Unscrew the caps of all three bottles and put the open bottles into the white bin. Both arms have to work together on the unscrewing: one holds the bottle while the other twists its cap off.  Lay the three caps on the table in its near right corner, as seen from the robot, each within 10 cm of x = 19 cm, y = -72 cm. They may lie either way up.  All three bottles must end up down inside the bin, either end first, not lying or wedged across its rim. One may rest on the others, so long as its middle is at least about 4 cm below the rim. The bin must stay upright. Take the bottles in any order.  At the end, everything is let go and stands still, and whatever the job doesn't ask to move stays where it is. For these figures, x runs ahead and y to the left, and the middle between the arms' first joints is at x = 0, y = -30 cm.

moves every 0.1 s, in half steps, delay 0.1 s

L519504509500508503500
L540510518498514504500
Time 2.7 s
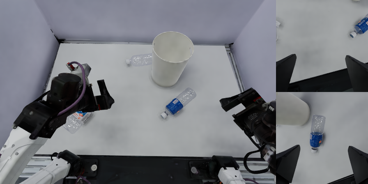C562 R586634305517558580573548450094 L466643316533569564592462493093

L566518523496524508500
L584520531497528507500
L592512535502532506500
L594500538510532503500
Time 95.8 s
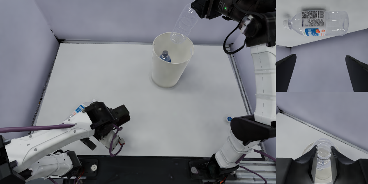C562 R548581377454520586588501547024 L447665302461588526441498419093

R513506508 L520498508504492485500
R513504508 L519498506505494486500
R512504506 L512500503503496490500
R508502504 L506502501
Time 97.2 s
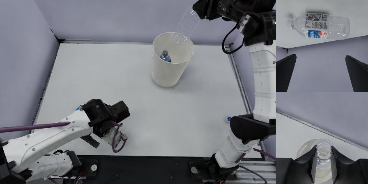C562 R551585380459523588591500542024 L449665303467591525447504416093

R484560536489530495500 L485512503498470484500
R487574544488536497500 L486514501500468483500
R494586549486540498500 L486514501500468480500
R496580542487538499500 L488514501501470482500
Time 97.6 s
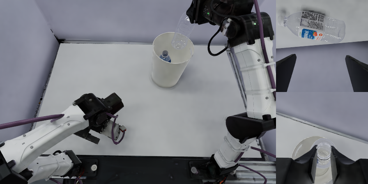C562 R548595384474531591596497529024 L445666304470594519464507407093

R493584535488536501500 L487514499500470483500
R497586530490534503500 L489518498498472484500
R497590527490534503500 L487520499498470484500
R496590522494532505500 L486520501500468483500
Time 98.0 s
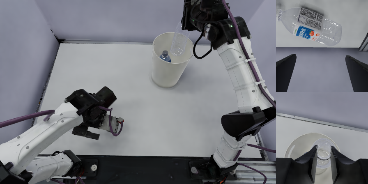C562 R548608389489539591599495514024 L442666305475596516481511402093

R495592521496532505500 L484520499500468483500
R496598518497532507500 L484520499500468483500
R497558512503526508500 L492520496499478488500
R497548510509526509500 L492522496498480487500
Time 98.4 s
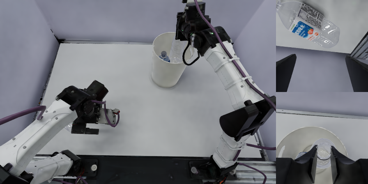C562 R548625391502546589600493501024 L438667306480597514499514401093

R496554508510528507500 L491524494498478487500
R496580505507530507500 L484526495498472484500
R494556499507524507500 L490524493496478488500
R496550501510526507500 L491526494497478485500
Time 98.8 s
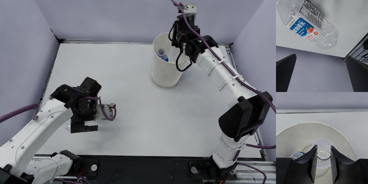C562 R549634392511546588599492492024 L436668306484598513511515402093

R498554504511528509500 L490526497495474484500
R498568501507528507500 L488526497497472482500
R496570498505524506500 L486528498498466480500
R494562499504520505500 L486530498498462477500
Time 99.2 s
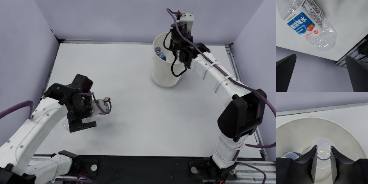C562 R549642392519544588598494481024 L433669307489599512526514404093

R496540498506516505500 L483530500498456474500
R495524496505512504500 L483530500499456471500
R495516496505508504515 L484532502500456470500
R494514495502506503515 L487534502499456468500
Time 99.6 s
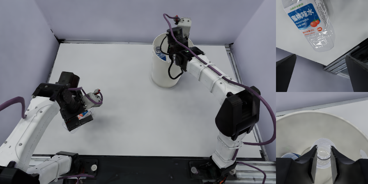C562 R549648392525543587597494475026 L428670308498599512551511414093

R489500478502504503511 L487532502502456469500
R485484459 L487530507504456468500
R479462444500500510500 L494528505504464472500
R479430431500498517500 L501526504502474476500
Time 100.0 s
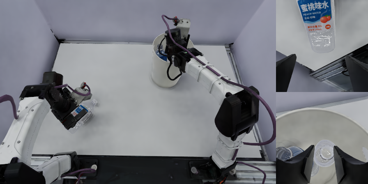C562 R547649391526543587596495474038 L422672308506599515571506430093

R485406422502496523500 L505524504503482480500
R491402413498494531500 L510522503501490484500
R486412406493490537500 L510522500499496488500
R483432409487486537500 L514520499499500491500
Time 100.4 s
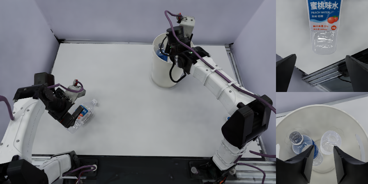C562 R546638383521544587597504475038 L421673309511598519579503438093

R482452404485486538512 L513520498497500492500
R482462404486486535512 L512520496497500492500
R485470407487488534509 L512520496497500492500
R488484415488490528500 L510516497496502495500
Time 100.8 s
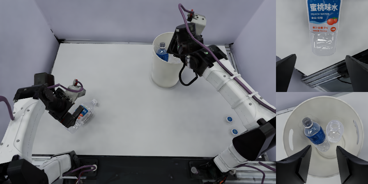C562 R544629372509549586596519479049 L422674309512597519579502439093

R487500428488492524500 L507510500
R488510439489492518500 L504506502
R488512447489492515500 L503504500
R489508451492492513500
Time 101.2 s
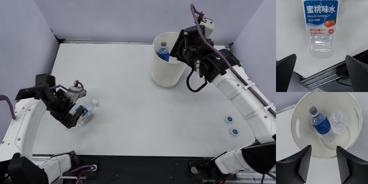C562 R544626365503551586594527480050 L422675309514597518579500439093

R490500453494492512500
R490498455494494512500
R491498457494494512500
R492502459494494512500
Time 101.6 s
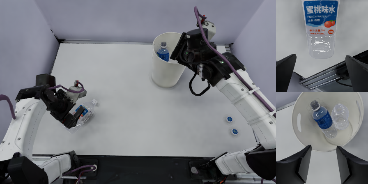C562 R543627361499553585593532482050 L422676309514597518579500439093

R495506462494494509500
R494506467495494506500
R496504474496496505500
R495504476495496504500
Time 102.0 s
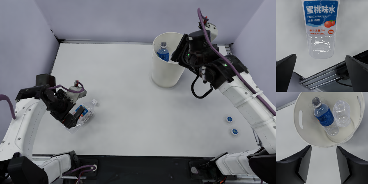C562 R543626358497553585592534482050 L422676309514597518579500439093

R495504476495496504500
R495504476495496504500
R496502481
R498502487
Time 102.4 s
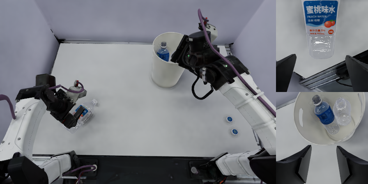C562 R542627357495554584592535483050 L422676309514597518579500439093

R498502494
R499504498
R500504500
hold
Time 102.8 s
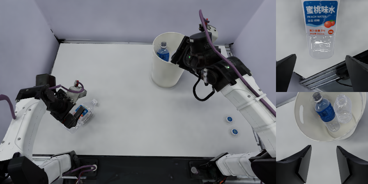C562 R542627355494555583592536483050 L422676309514597518579500439093

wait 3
R498508494496500505500 L505528506500496500500
R496514488490498510500 L511556515500494500500
R496514488490498510500 L509558516500494500500
R495512476486500518500 L507564527504492502500
